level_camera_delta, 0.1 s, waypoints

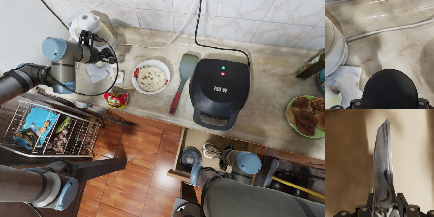R 213 933 -30, -6 100 3, -42 0 -91, 35. L -363 678 463, 22 87 44, 90 0 -44, 48. Camera 814, -12 96 26, 99 13 0

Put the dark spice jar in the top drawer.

R500516503500495500465 L491496494501497500460
